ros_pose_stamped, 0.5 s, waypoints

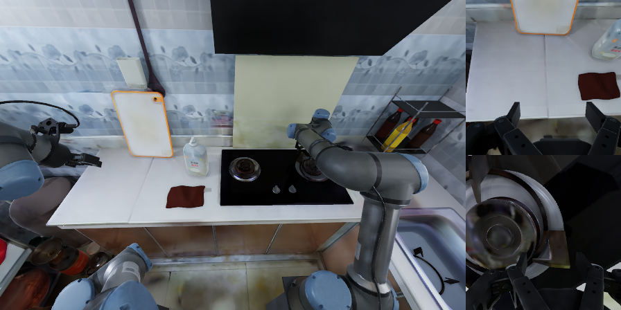R 705 -569 257, 0 0 -100, 60 80 0, 71. L 374 433 559, 47 -5 -88, -4 -100 3, 88. Camera -71 -68 1054, 70 -4 -71, -4 -100 2
right_pose: {position: {x: 0.7047, y: -0.5686, z: 0.2571}, orientation: {x: -0.317, y: -0.948, z: 0.001, w: 0.001}}
right_gripper: {position: 0.0706}
left_pose: {position: {x: 0.3740, y: 0.4325, z: 0.5588}, orientation: {x: 0.970, y: -0.016, z: 0.242, w: 0.019}}
left_gripper: {position: 0.0876}

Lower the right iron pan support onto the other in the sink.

right_pose: {position: {x: 0.7030, y: -0.5685, z: 0.2566}, orientation: {x: -0.318, y: -0.948, z: 0.001, w: 0.001}}
right_gripper: {position: 0.0133}
